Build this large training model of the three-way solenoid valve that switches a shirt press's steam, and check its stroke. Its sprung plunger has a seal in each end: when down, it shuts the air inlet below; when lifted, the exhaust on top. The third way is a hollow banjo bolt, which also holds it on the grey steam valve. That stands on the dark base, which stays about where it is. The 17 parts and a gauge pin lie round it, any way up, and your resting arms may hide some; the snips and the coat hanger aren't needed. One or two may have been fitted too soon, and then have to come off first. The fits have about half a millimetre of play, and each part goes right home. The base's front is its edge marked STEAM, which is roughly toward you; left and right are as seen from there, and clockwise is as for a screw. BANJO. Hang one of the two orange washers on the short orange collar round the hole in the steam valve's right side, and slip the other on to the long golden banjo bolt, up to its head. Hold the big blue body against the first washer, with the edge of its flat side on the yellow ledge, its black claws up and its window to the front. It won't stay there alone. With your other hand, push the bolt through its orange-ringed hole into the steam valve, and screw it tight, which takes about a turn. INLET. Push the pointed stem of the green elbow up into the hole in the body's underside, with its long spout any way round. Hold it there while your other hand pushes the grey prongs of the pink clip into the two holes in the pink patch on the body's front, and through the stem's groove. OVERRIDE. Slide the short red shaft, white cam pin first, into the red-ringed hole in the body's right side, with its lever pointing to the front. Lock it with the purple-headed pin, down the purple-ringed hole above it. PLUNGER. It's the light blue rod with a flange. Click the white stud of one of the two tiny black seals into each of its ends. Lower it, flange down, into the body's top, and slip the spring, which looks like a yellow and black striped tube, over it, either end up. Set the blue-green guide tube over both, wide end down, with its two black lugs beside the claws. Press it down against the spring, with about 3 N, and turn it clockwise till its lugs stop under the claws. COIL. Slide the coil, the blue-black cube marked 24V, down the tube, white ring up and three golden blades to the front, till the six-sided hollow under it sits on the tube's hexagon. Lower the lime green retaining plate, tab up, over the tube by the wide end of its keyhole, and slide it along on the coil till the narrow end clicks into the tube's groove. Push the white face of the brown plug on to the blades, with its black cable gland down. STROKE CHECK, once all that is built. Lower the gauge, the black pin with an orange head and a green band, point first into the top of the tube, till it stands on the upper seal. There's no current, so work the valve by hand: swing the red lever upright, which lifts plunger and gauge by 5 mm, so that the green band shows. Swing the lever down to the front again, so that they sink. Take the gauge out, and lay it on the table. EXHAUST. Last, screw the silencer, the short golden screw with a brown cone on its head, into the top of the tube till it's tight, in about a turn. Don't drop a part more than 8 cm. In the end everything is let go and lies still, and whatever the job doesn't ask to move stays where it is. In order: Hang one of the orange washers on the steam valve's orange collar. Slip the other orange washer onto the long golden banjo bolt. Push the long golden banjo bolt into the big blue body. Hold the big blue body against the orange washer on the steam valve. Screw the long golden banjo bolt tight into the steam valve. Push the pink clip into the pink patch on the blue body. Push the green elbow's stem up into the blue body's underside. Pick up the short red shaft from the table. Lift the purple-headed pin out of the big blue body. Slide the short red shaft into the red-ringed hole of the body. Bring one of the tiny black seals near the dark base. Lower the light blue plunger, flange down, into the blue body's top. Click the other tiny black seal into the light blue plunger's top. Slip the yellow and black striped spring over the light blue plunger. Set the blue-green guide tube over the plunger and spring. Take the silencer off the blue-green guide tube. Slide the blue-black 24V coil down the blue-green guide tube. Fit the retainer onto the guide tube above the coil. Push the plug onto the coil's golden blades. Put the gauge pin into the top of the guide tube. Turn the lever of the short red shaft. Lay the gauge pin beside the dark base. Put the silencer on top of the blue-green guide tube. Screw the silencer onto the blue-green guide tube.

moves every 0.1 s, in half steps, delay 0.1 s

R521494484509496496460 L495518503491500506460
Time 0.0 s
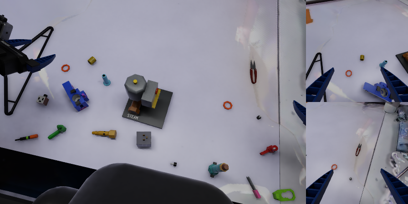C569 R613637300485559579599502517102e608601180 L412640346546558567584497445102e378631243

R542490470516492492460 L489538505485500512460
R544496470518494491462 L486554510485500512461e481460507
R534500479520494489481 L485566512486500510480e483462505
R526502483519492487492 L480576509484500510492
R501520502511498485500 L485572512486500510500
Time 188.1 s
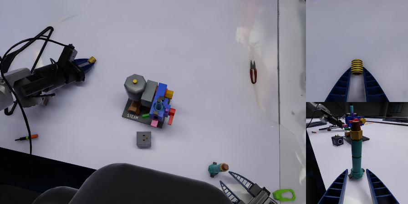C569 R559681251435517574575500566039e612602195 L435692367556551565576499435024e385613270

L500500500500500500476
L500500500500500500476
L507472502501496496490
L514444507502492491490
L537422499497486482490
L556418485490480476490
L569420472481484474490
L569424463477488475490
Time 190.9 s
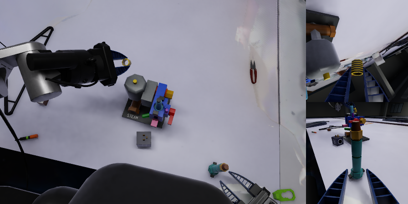C569 R559681251435517574575500566039e612602195 L483644335560565548470462588024e383595271

L547466457482494494490
L548468454479492497490
L549468456481494497490e533510533
L548468454483494498490e538508534
L546472449482492501490
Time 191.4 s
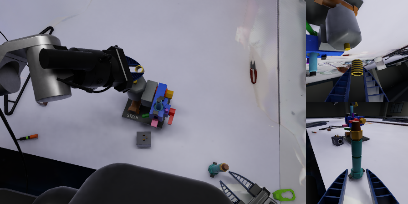C569 R559681251435517574575500566039e612602195 L494637324557572539462481590024e391595279

L545472451484494500490
L541478450483494505490
L535486452483494506490
L533488458487496505490
L524492467489496505490
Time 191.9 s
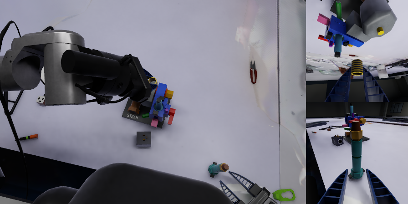C569 R559681251435517574575500566039e612602195 L504633312552580531456494590024e402593287

L514494482495498503490
L507504486495500503490
L504512482493498506490
L503512481493498506490
L504508484495498503490
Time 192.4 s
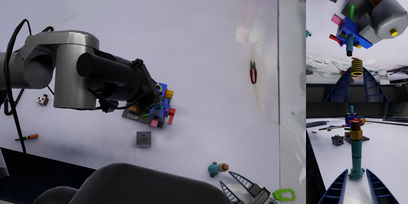C569 R559681251435517574575500566039e612602195 L506634307548583527455497589024e408592290

L501508489495498503490
L501506489495500503490
L501506489495498503490
L503506489
L502506491497500503490
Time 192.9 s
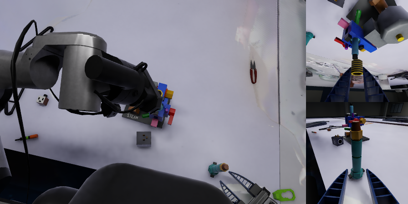C569 R559681251435517574575500566039e612602195 L506635304546586525453500588024e411592291

L500504494
hold
hold
hold
L502504499501500498490
L504508501505500495490
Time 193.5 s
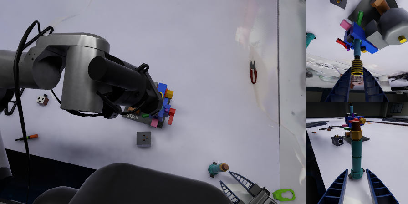C569 R559681251435517574575500566039e612602195 L507636303546586524453500588024e411592291

L500512500
L498514499
L498512501
L500512500
L500512500
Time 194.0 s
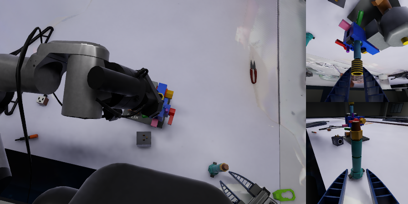C569 R559681251435517574575500566039e612602195 L507639304547585526453499588024e410594291

L499514498
L499514498
L500514500
L500510500
L499510498
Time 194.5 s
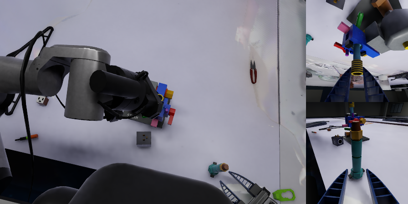C569 R559681251435517574575500566039e612602195 L507642304547585526453499588024e410595291

L501512498
L499514498
L499514498
L499514498
L499514498
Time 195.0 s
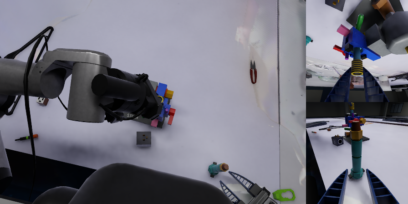C569 R559681251435517574575500566039e612602195 L507645304547585526453499588024e410597290

L501514498
L501514498
L499514498
L499514498
L500514500
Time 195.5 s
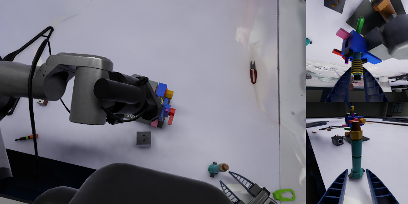C569 R559681251435517574575500566039e612602195 L507648304547585526453499588024e409598290

L499512498
L499512498
L501514498
L501514498
L499514498
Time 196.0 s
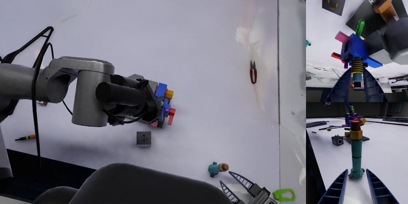C569 R559681251435517574575500566039e612602195 L507651304547585526453499588024e409600290

L499514498
L499514498
L501512498
L501514498
L499510498
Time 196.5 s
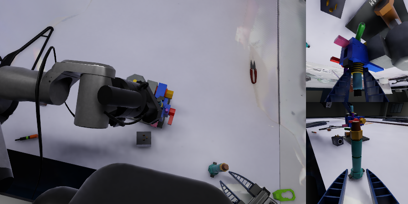C569 R559681251435517574575500566039e612602195 L507654304547585526453499588024e409602290

L499504498
hold
hold
hold
R490502511500492500500 L500502500499500498517
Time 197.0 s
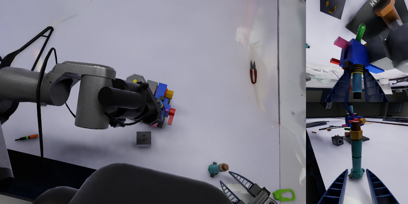C569 R559681251435517574575500566039e612602196 L507654303547585526453499588024e409602290

R483506523500484500500 L500502500500500500517
R481504530501484498500 L500500500500500500514
R480504528503490497500
R479502524 L495490497
R477504523 L488480495
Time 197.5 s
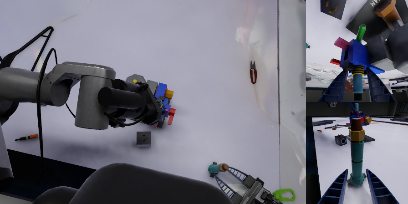C569 R554683256428517567568499573039e612603198 L507654303547585525453500588040e408601289

R484502517 L479460491
R490498511 L472444487
R497498505500500500460 L459442494500502506500
R499498502500500500460 L449448501500506515500
R501500502500500500476 L456454507500504515500
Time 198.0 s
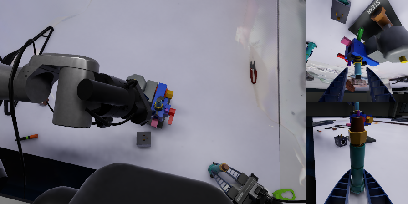C569 R552683258428517567568499573024e612604199 L497643300543588523456498590040e403594287

R501500502500500500477 L455460516500508515500
R501500502500500500477 L444464523501512518500
R501500502500500500477 L443466525503510518500
L444466525503512518500
L443466527503514518500
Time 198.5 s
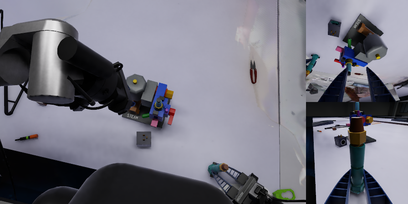C569 R552683259428517567568499573024e612604199 L483635304529594519467491594040e400586285

L447468528502514516500
R493474512503498503490 L473482515513552517500
R485448522505498505490 L495492505523590519500
R478438533510494506490 L502498499521582515500
R472442536510492508490 L501500502516566512500
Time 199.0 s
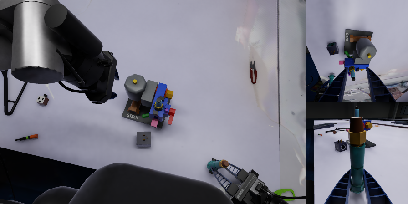C569 R549675263426513566567499575024e612601200 L476631307524595518522476594040e400584284

R471442539510492508490 L501500502516562512500
R482462525507496504490 L501500502510538508500
R480462526505494503490 L500500500510540508500e497488495
R473454532505490503490 L500500500513558511500e497486495
R467440540509488504490e501490504 L498498501516562512500
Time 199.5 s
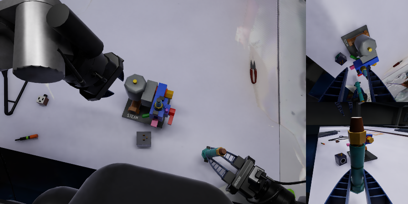C569 R543663271421505562562498579024e612598203 L476631307524595518568470567040e400584284

R479462524507492502490e500496500 L499500502510540508500
R479462524507492502490 L501500502510540508500
R470456528504488501490 L500500500516558512500
R464444536506486500490 L501500502516562512500
R477460525504490501490 L500500500510540508500e497488497
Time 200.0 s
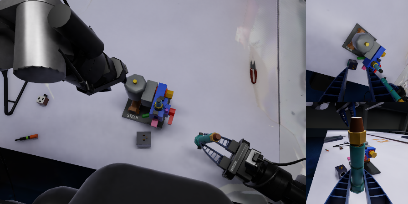C569 R536652279416501554554496584024e612596206 L476631308523596519594473521040e400584284

R477462523504488499490 L500500500510540508500e497486495
R468456529504484499490 L499498502514558513500
R462444537506482498490 L500500500516562512500
R473464524506488498490 L502500501510538506500
R472466526505486497490 L500500500510540508500
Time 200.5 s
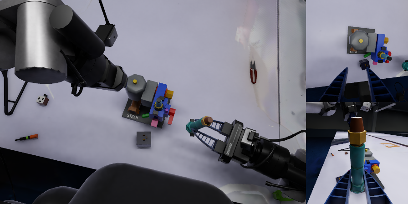C569 R529642286410500544544494590024e612594212 L476631307523596518595481476040e400583284

R462462530501480496490 L501500502515558511500e499490496
R458448538503478497490 L500500500516564512500e499490496
R473466524503486497490 L498498501509538510500
R469470523503482495490e491508537 L498500501511546510500
R456468530498474492490e482510558 L501500502518572514500
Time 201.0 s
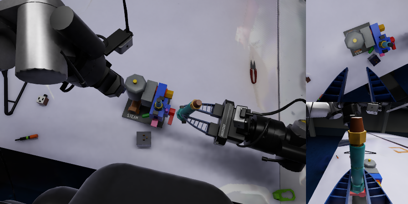C569 R520634292404505528528494596024e609594222 L476631308523596518572496430040e400582284

R457462534500476494490 L501500502516562512500
R455470533499474490490 L502500499518572514500
R448478532495468487490 L500500500523592517500e497496497
R464484522498478492490 L500500500513554511500e497492495
R479498514501490496490 L498500501513556511500
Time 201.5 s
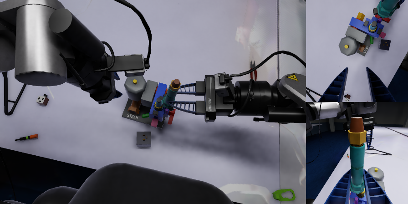C569 R509627300401512505504496600024e602594238 L476631308523595519514516402040e400582284

R486512508497492495490 L500500500523590517500
R483508506497490495490 L474488513515562519500
R487508507499492496490 L455476524505524517500
R491506504 L457472526502510514500
R494506502499496498490 L472480518503508510500
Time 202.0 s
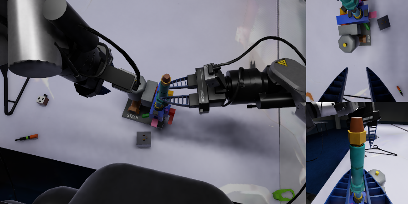C569 R505628302401515499498497600024e598594245 L469627311516597518465523409040e399580283

R494506502497496497490 L477486514503506510500e495472487
R492506502 L477488514503504510500e496468486
R494506502499496498490 L477488514504504509500
R496506501 L482490511502504508500
R496504501 L486492510502502506500
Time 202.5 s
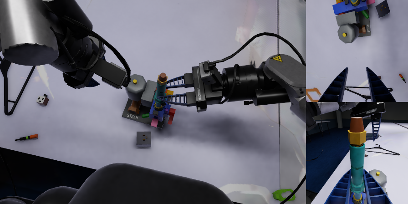C569 R504629303401517496496499600024e596595248 L464625314509598520458522412040e399576281

R498504501499498498490 L489494507502502506500e500478492
R498504501 L489494507e499476490
R498504499498498499490 L487492507502500506500
R498504499 L489494507
R498504501 L495496505501502504500
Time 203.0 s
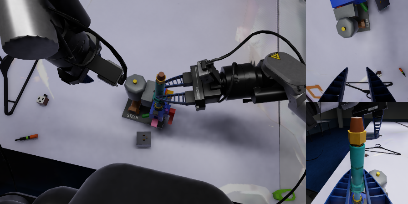C569 R503629303402517495495500600024e595595249 L461623315505598520456521413040e399573280

L497498503e498486492
R499504498 Le498486492
R499504498 L499498502
R501504498
R501502498
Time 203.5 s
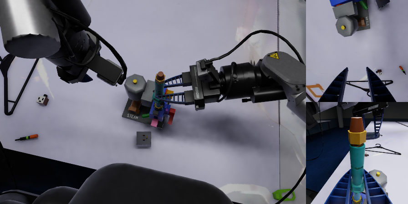C569 R503630303402517494494500600024e594595249 L461623316504598521455520413040e400571279

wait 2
R502504499
R502508501499498498490
R502510501
R499508502
R500506500
R499508498
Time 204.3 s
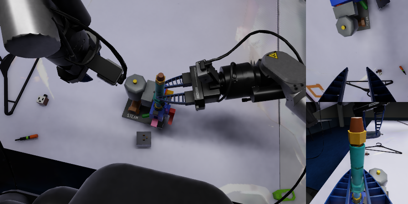C569 R504632303402518494493500600024e594596250 L461623316504598521455520413040e400571279

R500510500
R500510500
R500510500
R499508498
R498512499
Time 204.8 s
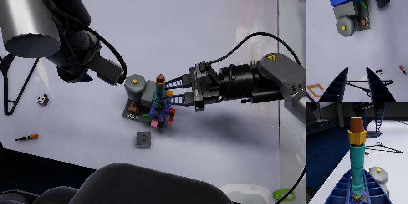C569 R504634303402518494493500600024e594597250 L461623316504598521455520413040e400571279

R498514501
R500510500
R500510500
R500512500
R499514498
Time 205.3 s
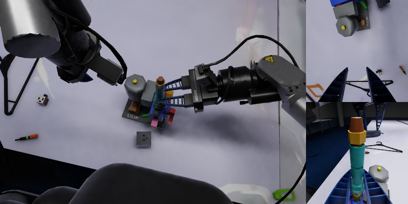C569 R504636303402518494493500600024e593598250 L461623316504598521455520413040e400571279

R499514498
R500514500
R500514500
R500514500
R498516501
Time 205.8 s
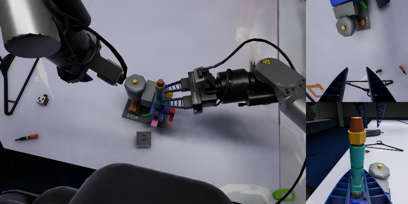C569 R504640303402518494493500600024e593600251 L461623316504598521455520413040e400571279

R498514501
R499514498
R499514498
R499514498
R500514500
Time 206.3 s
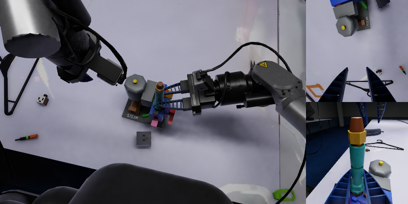C569 R504643303402518494493500600024e592602251 L461623316504598521455520413040e400571279

R500514500
R499512498
R499510498
R500510500
R500510500
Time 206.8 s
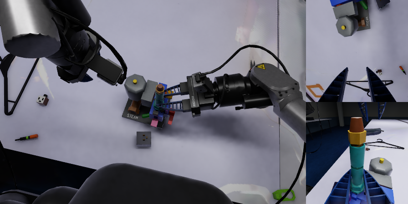C569 R504645303402518493493500600024e591603251 L461623316504598521455520413040e400571279

R500510500
R500510500
R500512500
R500510500e501512496
R500508500
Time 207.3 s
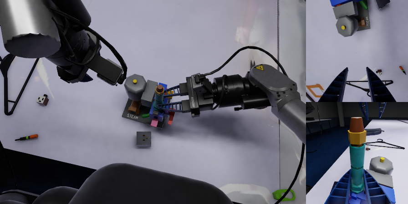C569 R503647303402518493493500600024e591604251 L461623316504598521455520413040e400571279

R500506500
R500506500
R500506500
R500506500
R500506500
R500506500
R500506500500510500490
R502506501500520500490
R502506501499524498490
